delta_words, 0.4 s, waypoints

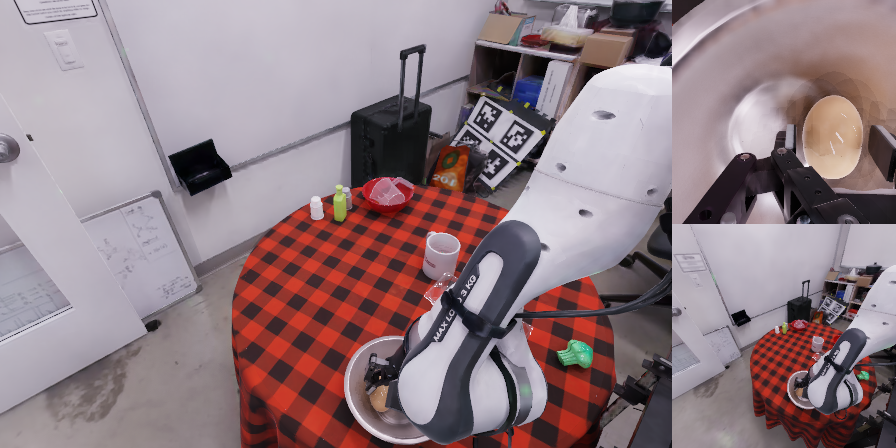R 64 683 332, -37 93 7, -91 -37 17, 56. Camera 719, -3 63 78, 100 4 0

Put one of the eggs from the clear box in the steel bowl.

R right 75 up 106 away 9 tipnear 1 cw 4 tipright 3 close 1
